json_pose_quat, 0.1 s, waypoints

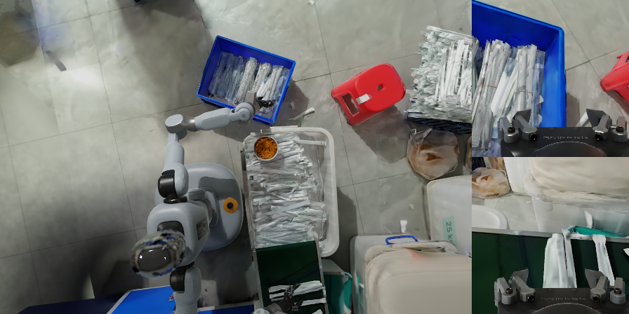R 522 -457 521, 74 6 -67, 9 -100 0, 78. L 505 600 378, 52 32 -79, 83 -40 39, 78. Camera 343 285 2004, -4 0 -100, 99 -14 -4
{"right": {"position": [0.522, -0.457, 0.521], "rotation": [0.016, -0.912, -0.042, -0.409], "gripper": 0.078}, "left": {"position": [0.505, 0.600, 0.378], "rotation": [0.023, 0.772, 0.547, 0.323], "gripper": 0.078}}

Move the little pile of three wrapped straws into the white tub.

{"right": {"position": [0.536, -0.460, 0.487], "rotation": [0.018, -0.912, -0.039, -0.408], "gripper": 0.079}, "left": {"position": [0.505, 0.599, 0.379], "rotation": [0.023, 0.772, 0.548, 0.323]}}
